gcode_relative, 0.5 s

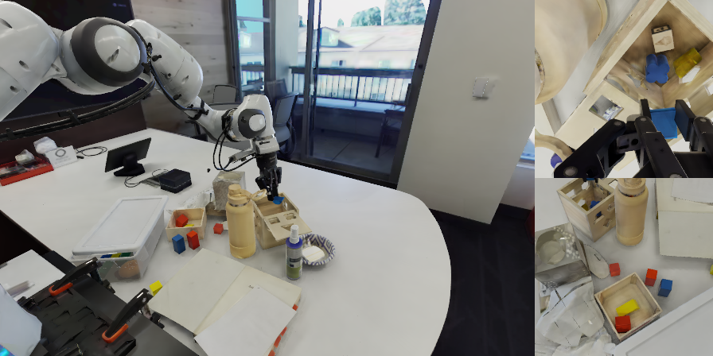R 713 -151 182, -7 -20 -98, 100 -5 -6, 30. Camera 16 -546 658, 77 46 -45, 50 -86 -2

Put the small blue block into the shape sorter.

G91 G1 X0.0 Y0.1 Z-17.1 A0.3 B0.3 C-0.2 S0.0
